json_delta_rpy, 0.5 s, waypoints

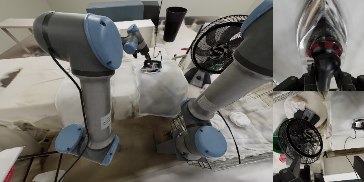R 261 -538 721, 47 3 -88, -3 100 2, 87. L 624 -103 140, 1 -51 -86, 99 12 -5, 31. Camera -49 3 660, 57 3 -82, 3 -100 -1

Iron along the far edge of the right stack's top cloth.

{"left": {"position": {"x": -3.8, "y": 29.8, "z": -4.8}, "rotation": {"roll": -1.6, "pitch": 0.7, "yaw": 0.3}, "grip": 0.00}}
